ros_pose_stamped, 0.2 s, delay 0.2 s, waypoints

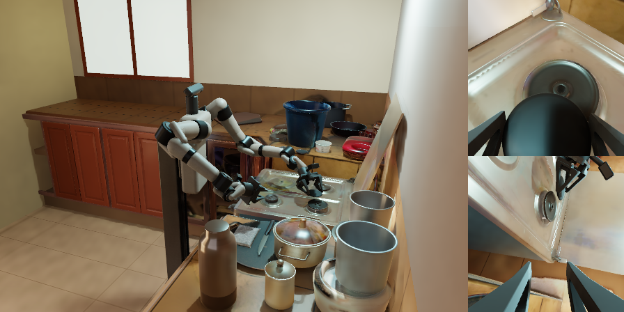R 453 -313 150, 60 69 -42, 40 20 90, 32. L 662 -46 56, 51 -67 -53, -79 -61 1, 74. Base. Camera 652 -1643 807, -23 91 -34, 97 24 0
right_pose: {position: {x: 0.4529, y: -0.3128, z: 0.1502}, orientation: {x: 0.360, y: 0.761, z: 0.520, w: 0.145}}
right_gripper: {position: 0.0316}
left_pose: {position: {x: 0.6622, y: -0.0464, z: 0.0561}, orientation: {x: 0.786, y: -0.384, z: 0.432, w: 0.217}}
left_gripper: {position: 0.0741}
base: {forward: 0.0000, left: 0.0000, turn_left: 0.000}

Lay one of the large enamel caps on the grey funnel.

right_pose: {position: {x: 0.4528, y: -0.3124, z: 0.1505}, orientation: {x: 0.364, y: 0.763, z: 0.514, w: 0.145}}
right_gripper: {position: 0.0321}
left_pose: {position: {x: 0.6754, y: -0.0792, z: 0.0511}, orientation: {x: 0.778, y: -0.396, z: 0.432, w: 0.227}}
left_gripper: {position: 0.0330}
